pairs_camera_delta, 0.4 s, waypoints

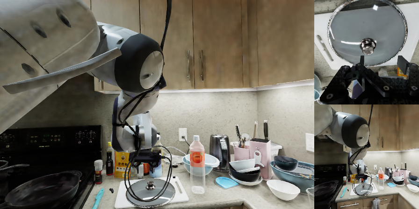R -62 351 795, 2 93 36, -100 2 0, 71. Camera 493, -3 -100 -1

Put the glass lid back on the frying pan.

position x=+23 y=+15 z=+12 rotation rx=+0.8 ry=-2.5 rz=-0.2 grip=-1
